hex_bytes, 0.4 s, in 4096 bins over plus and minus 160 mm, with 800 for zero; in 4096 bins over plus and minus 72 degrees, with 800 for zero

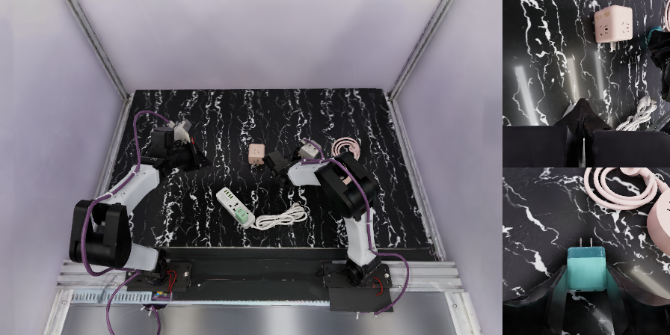R 204 925 549, 68 30 67, 70 -2 -71, 41. L -156 835 501, 58 60 55, 77 -62 -14, 0. Camera 955, -1 87 50, 100 2 0

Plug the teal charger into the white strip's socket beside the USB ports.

9316065D689C67180EB52800800800800800800FFF
